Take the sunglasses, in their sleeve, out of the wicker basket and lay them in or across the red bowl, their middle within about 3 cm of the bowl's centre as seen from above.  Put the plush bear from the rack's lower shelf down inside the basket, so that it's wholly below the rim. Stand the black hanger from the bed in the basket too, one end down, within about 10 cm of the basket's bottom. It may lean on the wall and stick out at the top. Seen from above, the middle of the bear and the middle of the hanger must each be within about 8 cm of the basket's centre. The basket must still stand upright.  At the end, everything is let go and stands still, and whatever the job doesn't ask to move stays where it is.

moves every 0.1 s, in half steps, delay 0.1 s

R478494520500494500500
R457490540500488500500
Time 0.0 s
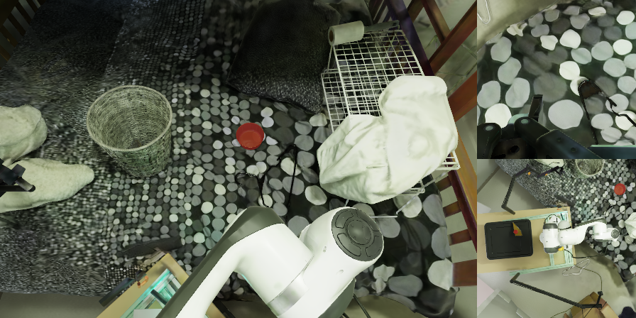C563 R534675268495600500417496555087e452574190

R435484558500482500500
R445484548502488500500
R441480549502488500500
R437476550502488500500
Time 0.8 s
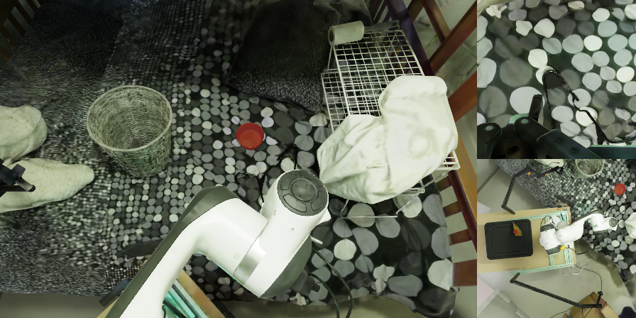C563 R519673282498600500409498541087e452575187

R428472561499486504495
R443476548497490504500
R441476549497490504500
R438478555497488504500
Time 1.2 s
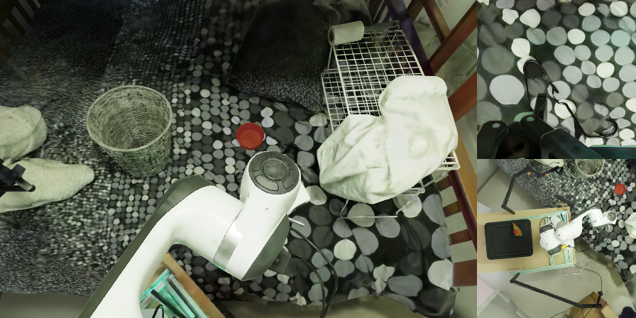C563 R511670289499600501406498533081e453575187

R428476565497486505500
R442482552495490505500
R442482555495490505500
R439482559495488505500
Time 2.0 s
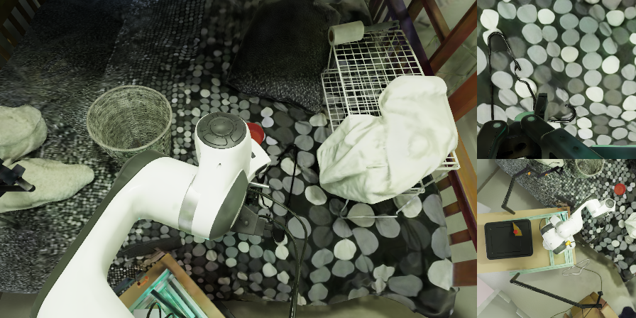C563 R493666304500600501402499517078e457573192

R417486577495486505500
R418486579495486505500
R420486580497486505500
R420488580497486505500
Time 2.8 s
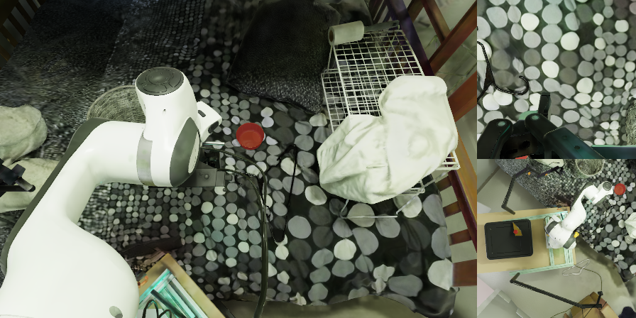C563 R471663323500600501400500499076e462569205

R439494567498492502500
R431494576498490502500
R446496563498492500500
R446498566498492500494
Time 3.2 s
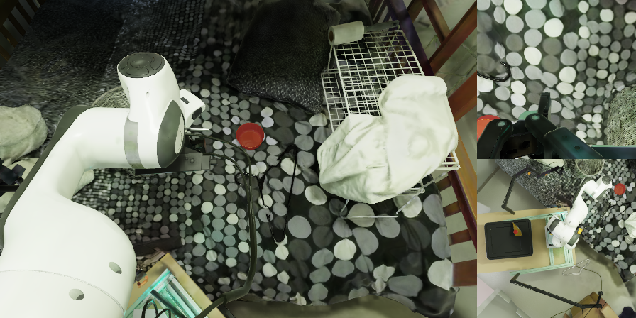C563 R462663330498600501400498494076e464569213

R445498570498490500494
R435498579498488498495
R448498563498492500500
R444500566498492500500
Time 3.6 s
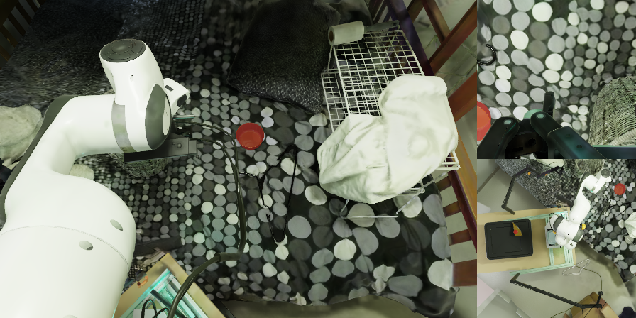C563 R454663338499600501401499488070e466569221

R441500570498492500500
R433500576498490498500
R446500563498494500500
R444502564496494499500
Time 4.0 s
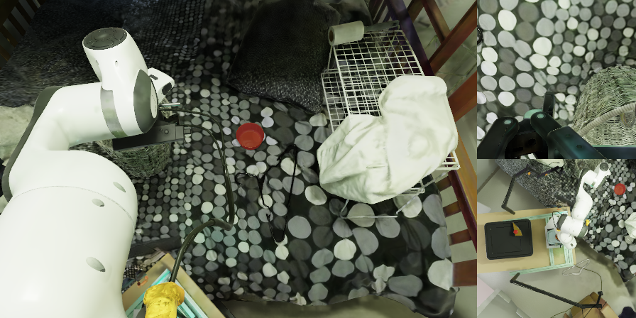C563 R446663346499600501402499482070e468570229

R441500568496492499500
R434500574496490499500
R445498558496494499500
R445500560494494499500
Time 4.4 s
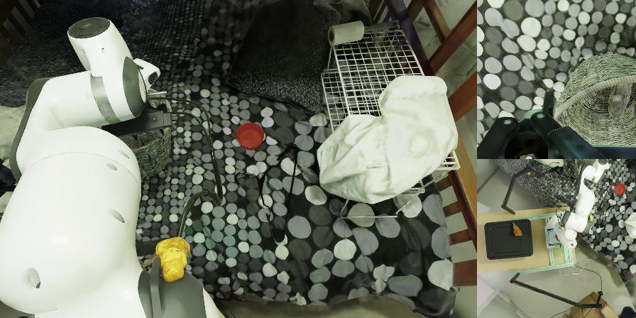C563 R437664354499600502403500477070e469573239

R442500564494492499500
R437498567496492499500
R447498559496494499500
R452500554496496499495
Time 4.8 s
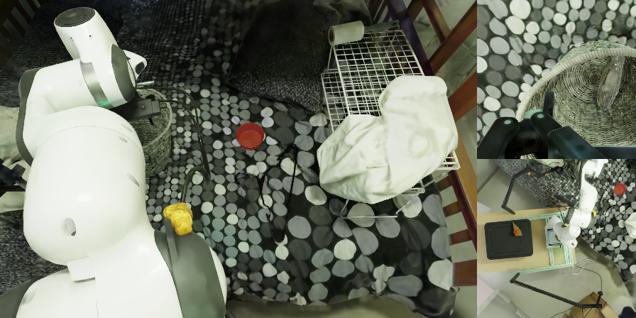C563 R429664361499600502404500472070e470577248

R460498547496496499495
R464496544496496497500
R468496538
R473496533496498497500
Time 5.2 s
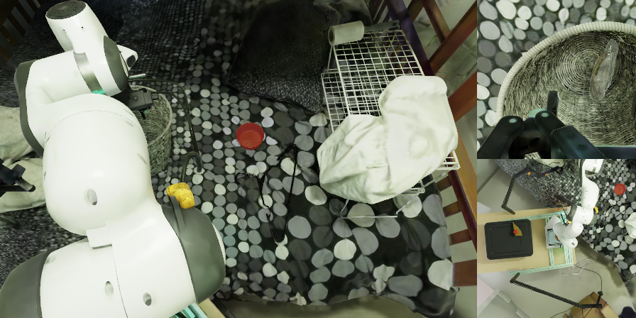C563 R423665367499600501405500468065e470581256

R476496530
R480496527
R483494525496500497500
R483494523
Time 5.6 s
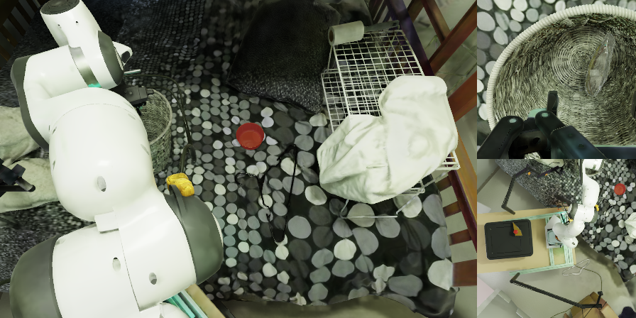C563 R420666370499600501406499467065e469584260

R483494521
R488494518
R493496513
R498496510
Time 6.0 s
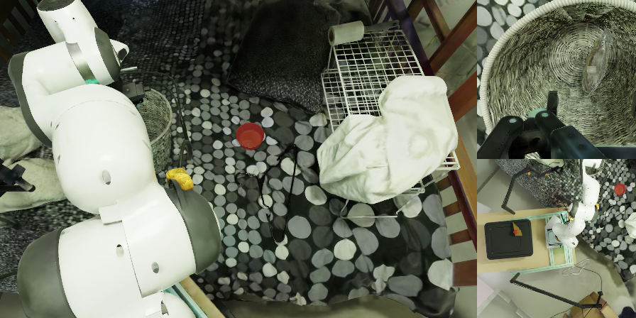C563 R418666372499600501406499466065e468585262

R500494508
R501494506
R501494506
R499494506
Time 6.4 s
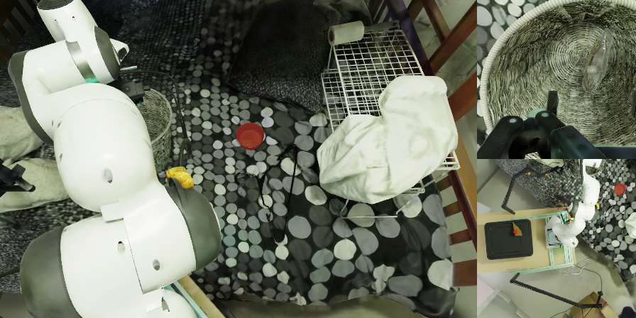C563 R418665372499600500406500466065e468586263

R499498506
R499500504
hold
hold
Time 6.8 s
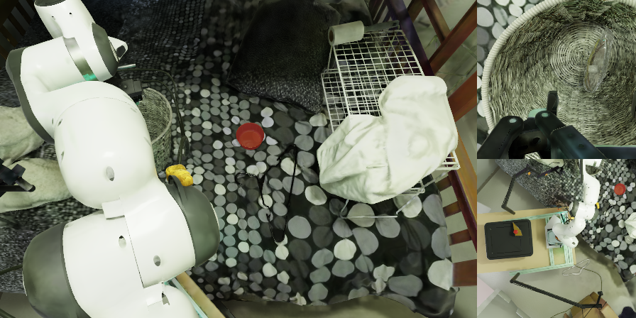C563 R417665373500600500406500467065e468587264

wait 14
R494524511502504502500
R485550523501508504500
R482560529501510504500
R474580539501512506500
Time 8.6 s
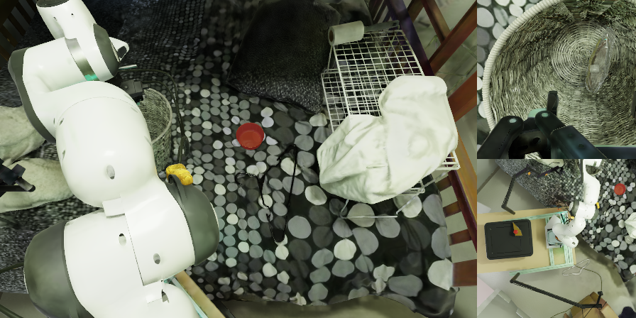C563 R418667374500600499405500469065e467588266

R468592548501514506500
R470582547503514507500
R467584552503516507500
R464584556502518509500
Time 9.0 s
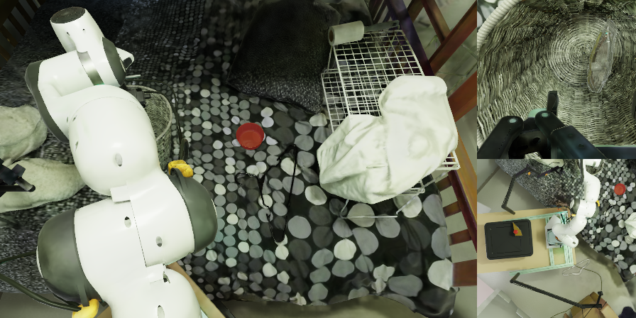C563 R415678377499600499403499474065e466592270

R470566549501514506500
R468574548498516508500
R468580548496518507500
R470572545498516508500
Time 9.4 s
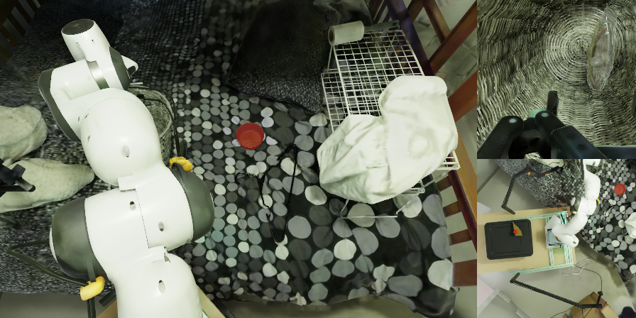C563 R412688381498600498402497481065e465599276

R468582534492518509500
R467590524486522509500
R468590518484522509500
R466596507480520510500
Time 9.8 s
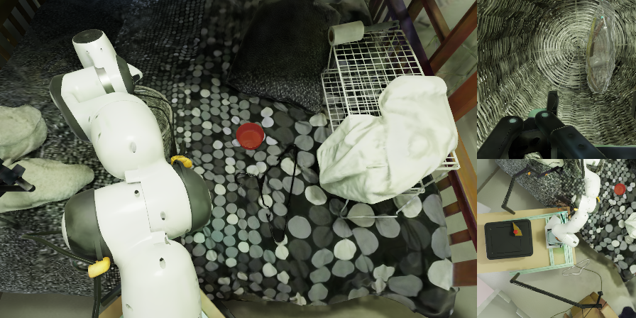C563 R409698384496600494401495489065e463606281

R464598499477518512500
R468578498481514512500
R468580496483512513500
R469582494483510513500
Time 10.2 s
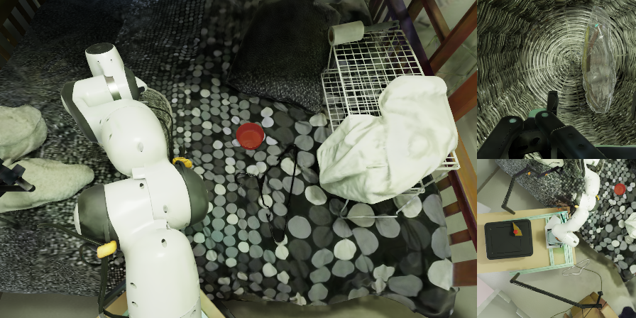C563 R406711382493599486400493496065e460616286

R471570494485508511500
R469578492485508511500
R467584489485508513500
R471576490487506514500
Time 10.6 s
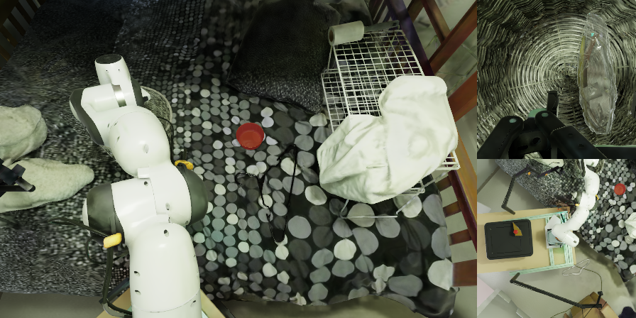C563 R404722380490598480401490499065e459623288

R471580490489506512500
R473576492491506513500
R472568496493504513500
R471562500495504513500
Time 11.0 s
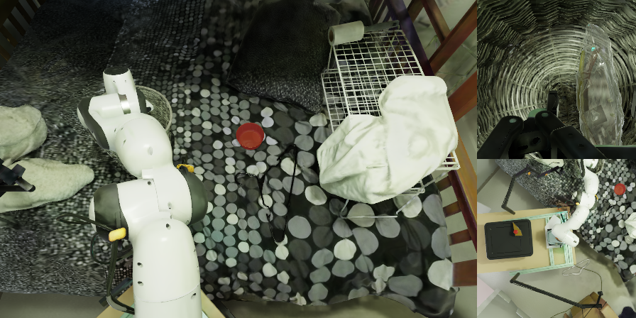C563 R402733376488596475401488501065e459629290

R473554505497504514500
R474546505498504512500
R478534508498502512500
R480530510500502512500
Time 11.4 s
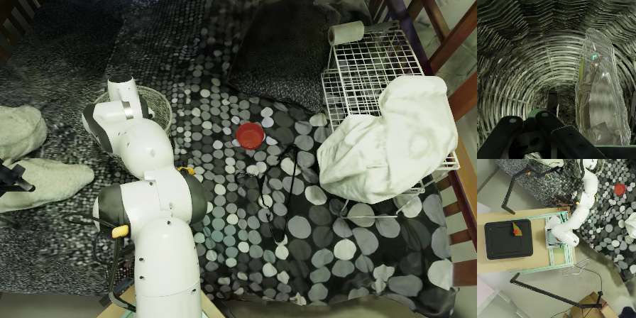C563 R400739374487595472401487502065e458633291

R482526511500502512500
R482528509500502512500
R482528509500502512500
R480530508500502512500
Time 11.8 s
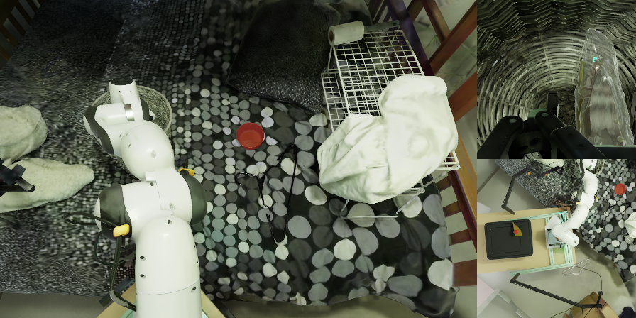C563 R399742374486595471401486502065e458635292

R482526509500502510500
R482520511500502510460
R483516513500502510460
R485512513500502510460
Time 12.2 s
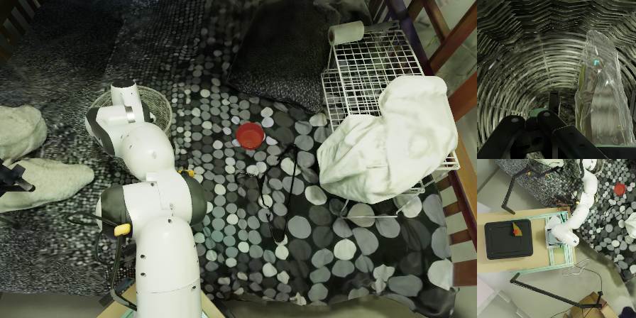C563 R399744373485594471401485502058e457637292

R485512511500502510460
R488512510500502510460
R490512508500502508462
R490512508501502506462
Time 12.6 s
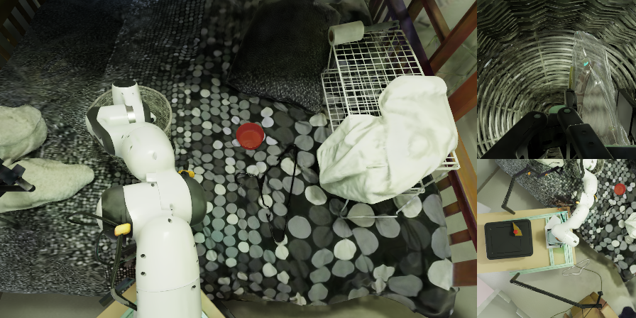C563 R398744374483594471401483503038e457637292

R491512506501500504462
R493512505
R493512505
R493512503
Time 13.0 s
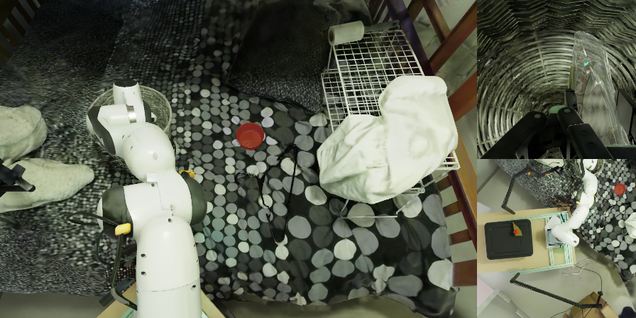C563 R398744374482594471402482503037e457638292

R493512503
R493512503
R493512503
R493512503
R493512503
R493512503
R493512503
R493512503
R493512503
R503490505501502496490
R515470507500502490490
R525448509499502484490
R533430509499502477490
R537410510501504476490
R541398510505504475490
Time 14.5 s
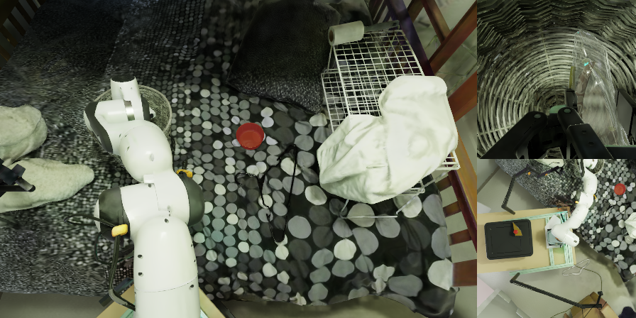C563 R399740376486595471401486503037e456637292

R542386513512504480490
R544378515518504483490
R545372509521504488490
R546370505524506491490
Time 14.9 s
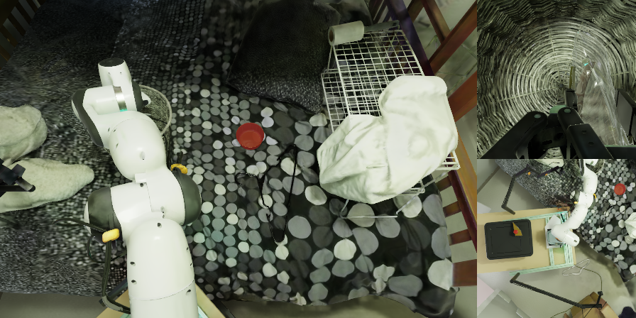C563 R401725382490597478401490502037e455629290

R547366497526510495490
R549362488523512497490
R553360472518518500490
R553358460514524503490
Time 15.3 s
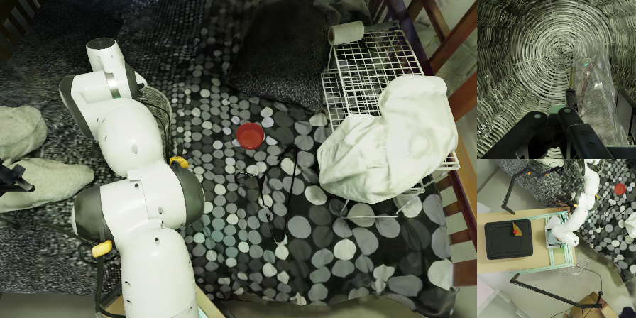C563 R405705387489599491401489504037e459614285

R563368450507528506490
R575378444501532506490
R591394443494536507490
R603406444490538508490
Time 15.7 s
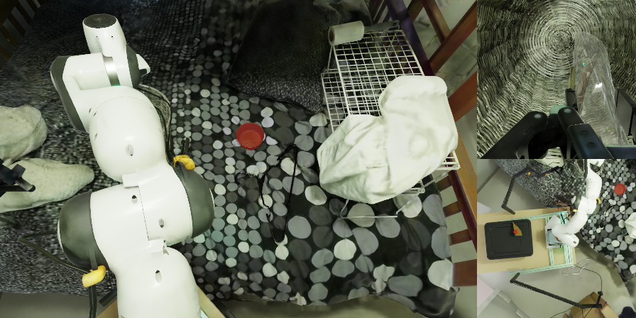C563 R412684387483599498403484515037e465600277

R608428440488536508490
R607448438486534507490
R594464438487532505490
R592482437487532503490
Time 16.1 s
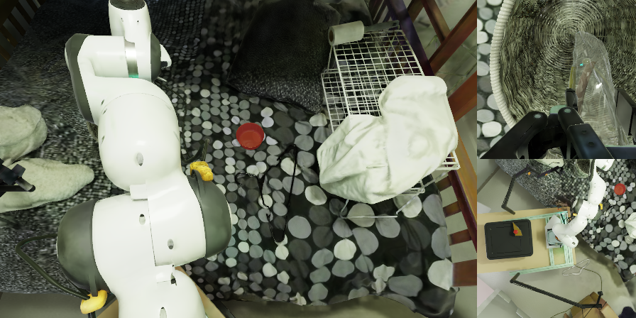C563 R426672385476597499408478531037e472592270

R594492438487532503490
R594498438489532504490
R600506439489534502490
R602512441491534502490
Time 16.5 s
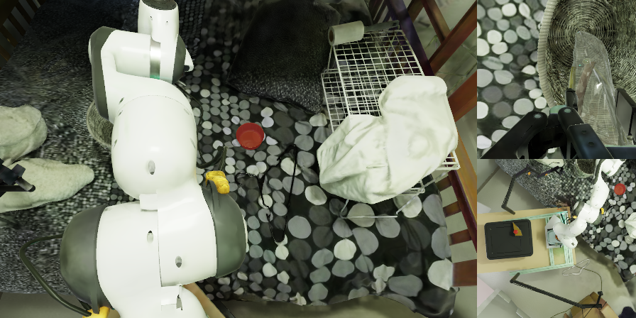C563 R437670382472596498413475542037e476588266

R601516443493536503490
R574514450496528501490
R575520454496528501490
R576524458496528501490
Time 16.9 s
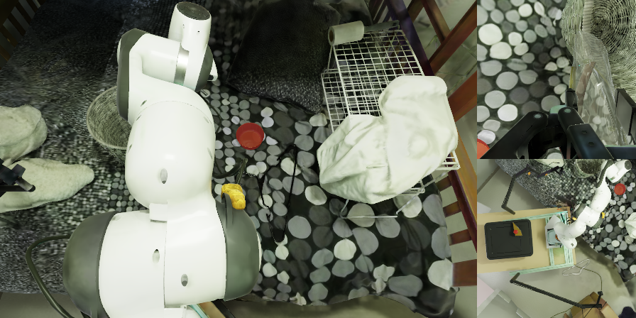C563 R452672379468595500421473555037e480585261

R586530460495530503490
R571526463496526501490
R574532468496526501490
R573536474496524501490
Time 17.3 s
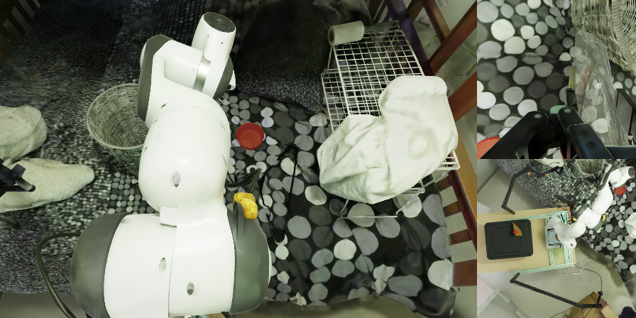C563 R464675378466594503429472564037e483584259

R574538476495524503490
R579546483495524503490
R581554492495524503490
R578558500495524503490
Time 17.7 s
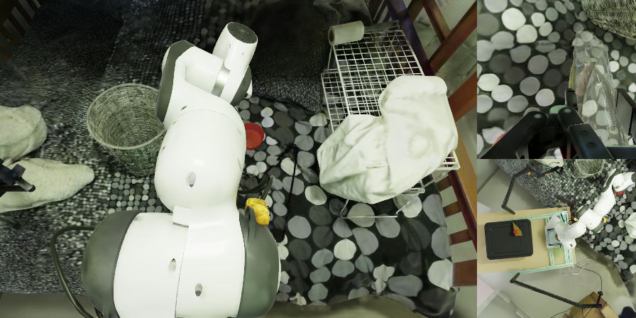C563 R475679378465594506436471571037e485584259

R574564507495522505490
R573566513495520505490
R571564521497520505490
R552548517497516504490
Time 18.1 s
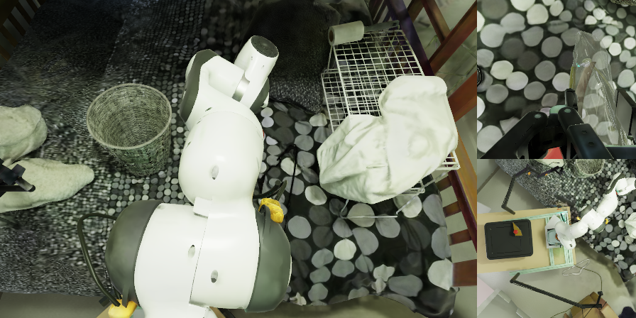C563 R486688380464593508443471577037e489587262

R553548519497516504490
R557548522497516504490
R566554526497518505490
R553544521497516505490
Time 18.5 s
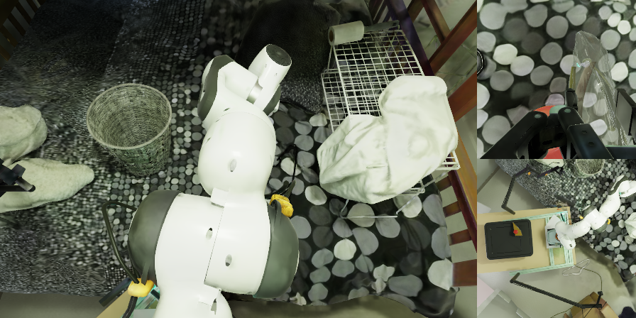C563 R495695383464593510448471581037e493592266

R557548522497516505490
R560550525497516505490
R568556528497518505490
R554544523497516505490
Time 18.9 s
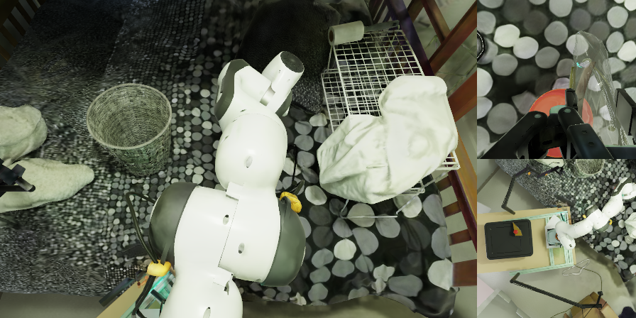C563 R503701387463592512453471583037e497598271

R556548524497518505490
R560550527497518505490
R564550527497520505490
R554542523497518505490
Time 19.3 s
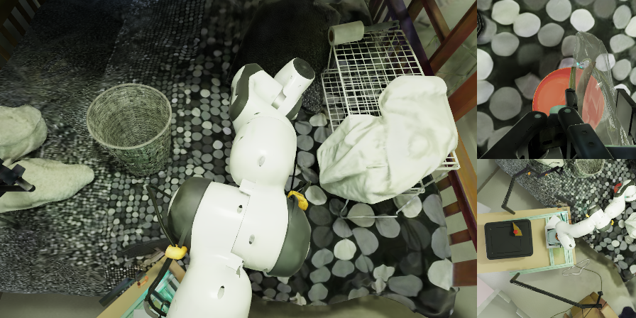C563 R512708390463592514459470586037e501605275

R551540521497516505490
R543534519497514505490
R540528516497514505490
R534524511495514505490
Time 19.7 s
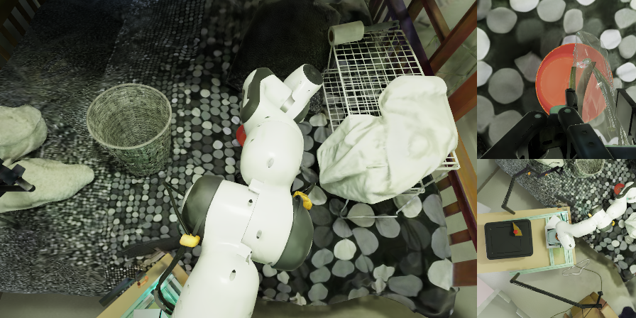C563 R519714394463591516463469588037e504612278

R529520508495512505490
R524516503495510505490
R520512500495510505490
R519512498494510507490
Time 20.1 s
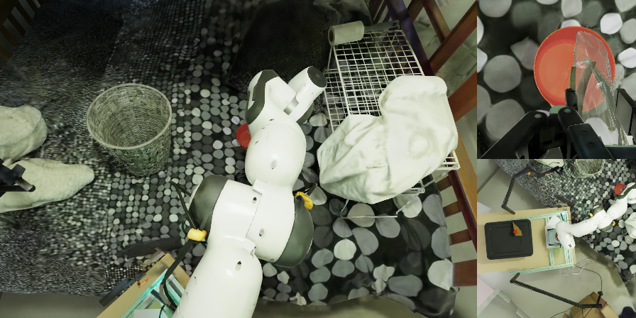C563 R523717397463591518466469589037e505617279

R519510496493510507490
R519510496493510507490
R516508493493508505490
R512506492495508505490
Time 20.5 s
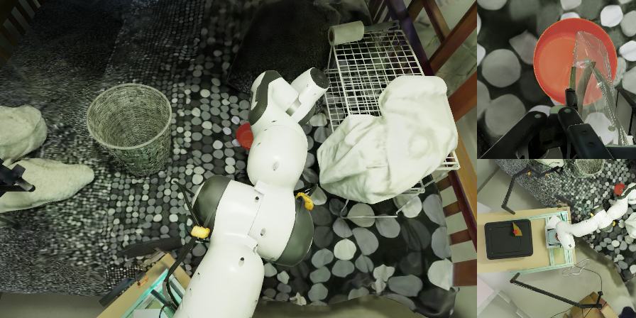C563 R525719398463591518468469589037e506619280

R508502489495506505490
R506500489495506505490
R504498489495506505490
R505498487493506505490
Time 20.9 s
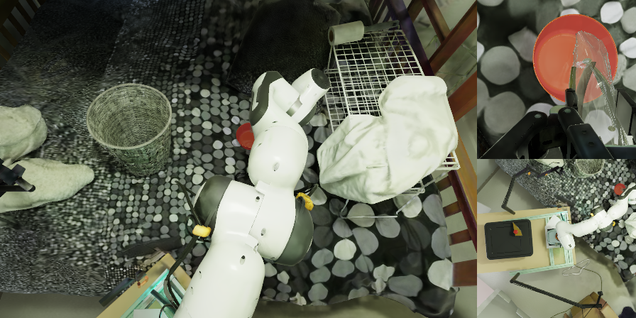C563 R526720398463591519468469589037e507621281

R504500489495506505490
R502500492497504504490
hold
R496500499
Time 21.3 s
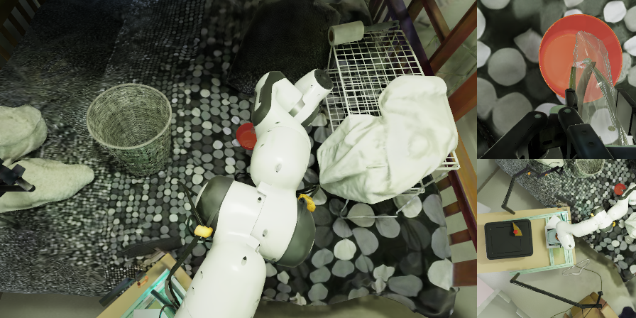C563 R527720397462591518471470591037e507621280

R494500501
R496500501
hold
hold
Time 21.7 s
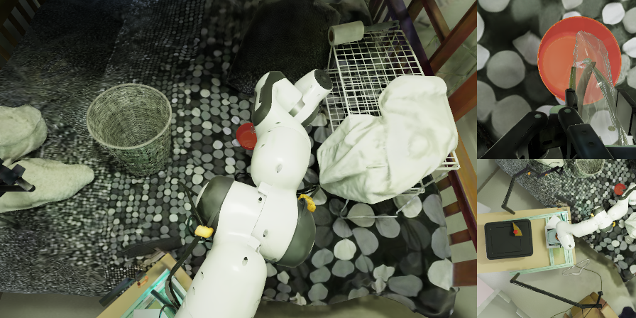C563 R526720397461590518471470591037e507621280

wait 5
R478518500
R457534501
R440550502
R436556505
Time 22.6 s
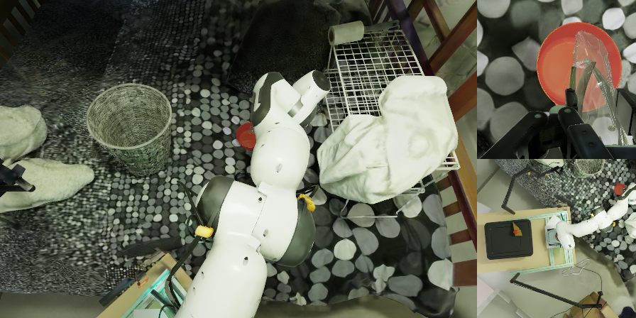C563 R523721397460590517471470591037e507621281

R450544504
R458540504
R469532504
R477526503
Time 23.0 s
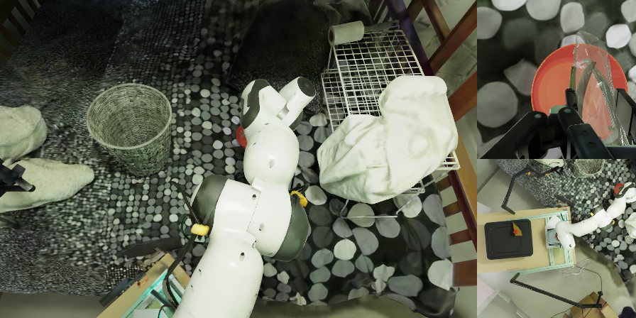C563 R515729397460590516470470591037e505622282

R481526504
R485526505
R487526505
R489520506
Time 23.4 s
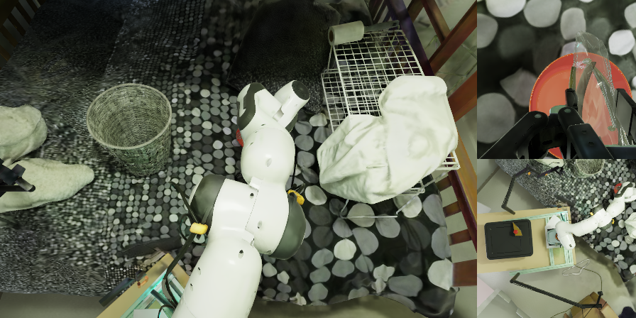C563 R512732397460590516471470591037e504623283

R491520506
R493518507
R492518509
R492520509
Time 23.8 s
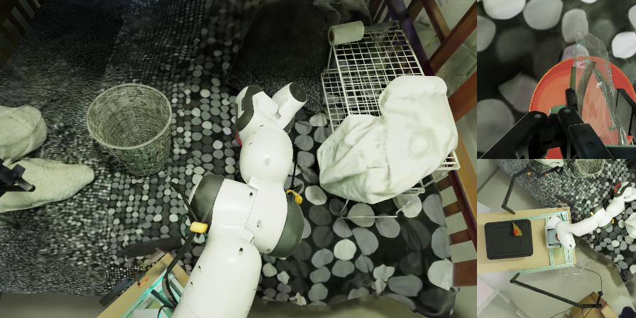C563 R511735398460590516471470591037e504624284

R494516509
R494514507
R494512507
R494512507
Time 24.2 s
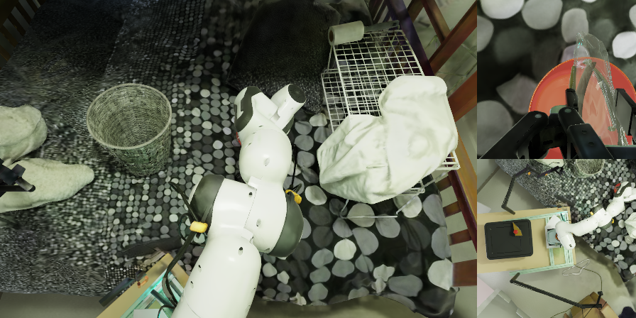C563 R510736398460590517471470591036e504625284

R494512507
R494510507
R497510505
R500506502
R502504498
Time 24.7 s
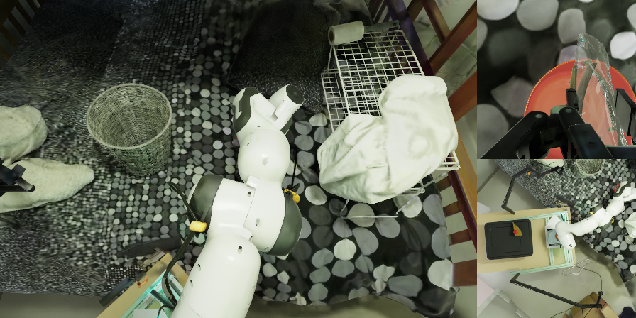C563 R509737399461590518471470591036e503626284

R505500497
R505500497
R503500496
R503498496
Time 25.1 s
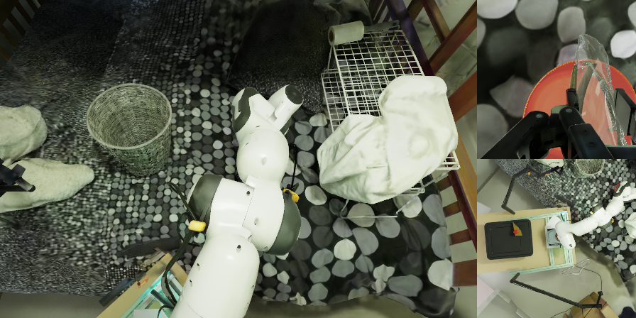C563 R509737399461590518471470591035e503626284

hold
hold
hold
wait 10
R498498498498500500519
